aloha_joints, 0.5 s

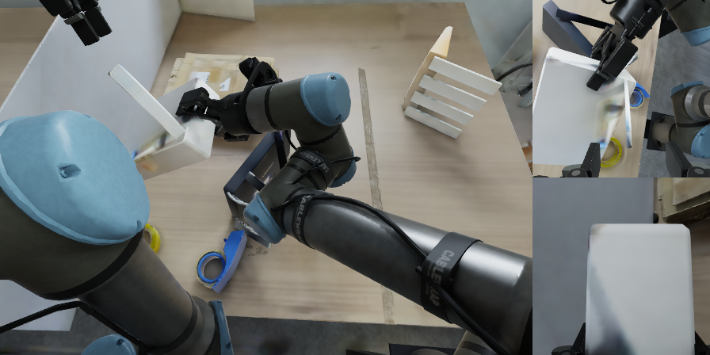R joints -37 -105 -111 4 109 70, 456 219 299, 25 82 -51, 0 -53 -85, 72. L joints -67 -107 -41 -149 82 99, 455 313 503, -37 -32 -87, -87 -21 44, 57. Camera 78 20 791, 46 7 -89, 7 -100 -4
[-1.166, -1.867, -0.716, -2.604, 1.437, 1.722, 0.65, -0.650, -1.824, -1.940, 0.065, 1.907, 1.227, 0.82]

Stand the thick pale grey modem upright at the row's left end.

[-1.179, -1.795, -0.891, -2.497, 1.438, 1.713, 0.66, -0.650, -1.824, -1.940, 0.065, 1.906, 1.227, 0.36]
